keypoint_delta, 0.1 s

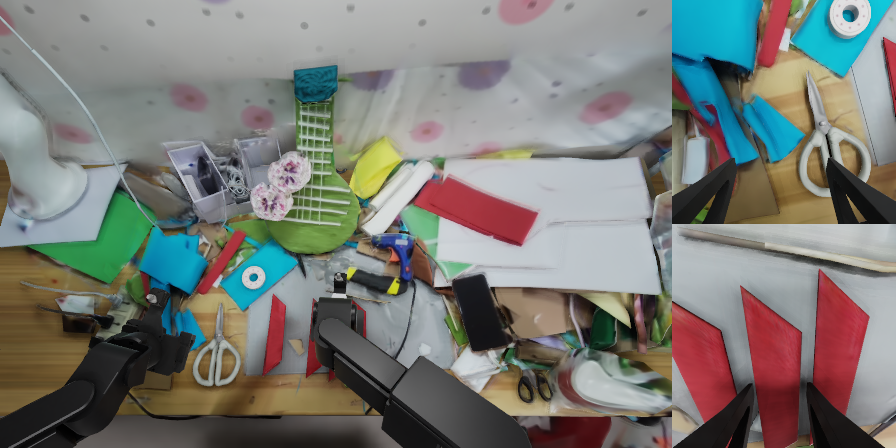R 14 823 130, 6 100 -4, 100 -6 -7, 41. L -306 736 113, 9 91 40, 97 0 -23, 69. Camera 836, 1 90 43, 100 -1 0

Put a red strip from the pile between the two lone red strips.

R498497502497501501506499501 L500500500505500498496500500
